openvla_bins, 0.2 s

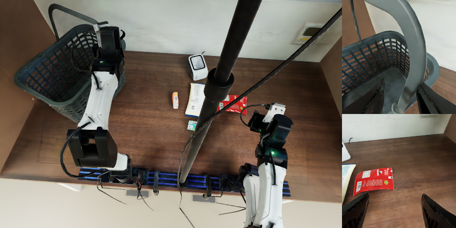R 378 3 827, 26 -54 80, 96 26 -13, 65. L -259 -262 788, -44 -51 74, 89 -35 29, 41. Camera 913, 1 -50 -87

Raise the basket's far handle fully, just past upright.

128 128 128 128 128 128 173 124 135 125 135 136 116 107
